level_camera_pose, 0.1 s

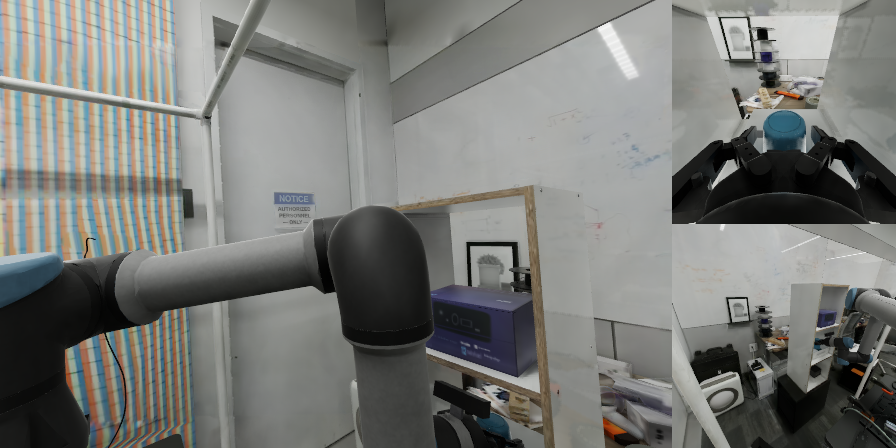R 286 423 561, 74 37 56, 61 0 -80, 85. Camera 254, 0 -3 100, 100 7 0
R572606390574537556561500420085

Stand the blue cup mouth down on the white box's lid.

R560600381574537556560500420085
